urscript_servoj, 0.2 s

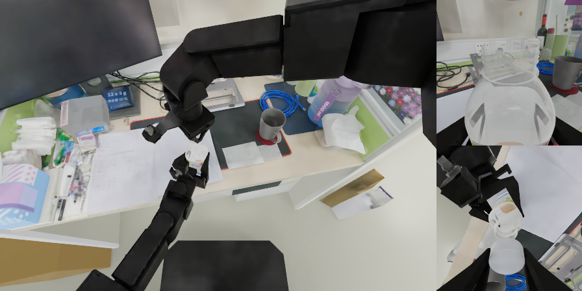R joints -79 -1 103 -74 -63 51 65, 491 87 222, 0 0 -100, 76 65 0, 38. L joints -9 -9 -25 84 7 6 18, 497 85 107, 95 -31 0, -31 -95 0, 55. Torso joints 20. Base. Camera 220 24 629, 50 0 -86, 0 -100 0
servoj([-1.3772, -0.0106, 1.8017, -1.2944, -1.0956, 0.8871, 1.1393]) # right
rq_move(158) # right
servoj([-0.1519, -0.1636, -0.4369, 1.4722, 0.1184, 0.1111, 0.3100]) # left
rq_move(115) # left
set_torso([0.020])
set_base([0.000, 0.000, 0.0000])

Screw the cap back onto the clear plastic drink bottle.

servoj([-1.3669, -0.0125, 1.8032, -1.2879, -1.0785, 0.8872, 1.1307]) # right
rq_move(255) # right
rq_move(217) # left
set_base([0.000, 0.000, -0.0007])
